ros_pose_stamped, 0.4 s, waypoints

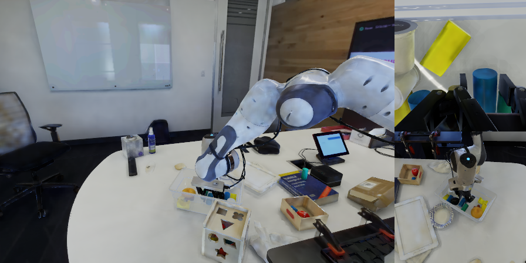R 594 303 23, 5 -4 -100, 58 81 -1, 45. Camera -149 614 669, 89 -29 -34, -30 -95 2
pose: {position: {x: 0.5936, y: 0.3030, z: 0.0226}, orientation: {x: 0.305, y: 0.952, z: -0.013, w: 0.028}}
gripper: {position: 0.0446}

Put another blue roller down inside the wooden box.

pose: {position: {x: 0.5936, y: 0.3049, z: 0.0193}, orientation: {x: 0.301, y: 0.953, z: -0.011, w: 0.024}}
gripper: {position: 0.0440}
